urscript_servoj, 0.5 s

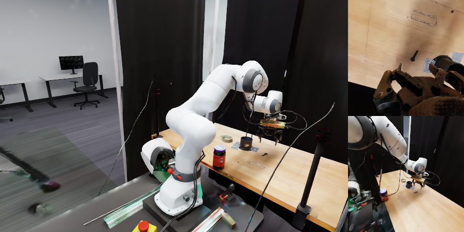R joints -5 44 5 -88 -8 128 -19, 690 -22 74, -6 -5 -100, -37 93 -2, 88. Camera -542 -565 696, 60 73 -34, 77 -63 0
servoj([-0.0901, 0.7689, 0.0897, -1.5276, -0.1389, 2.2269, -0.3311])
rq_move(0)

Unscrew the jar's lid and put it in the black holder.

servoj([-0.0779, 0.4210, 0.0982, -1.9863, -0.0816, 2.3330, -0.1702])
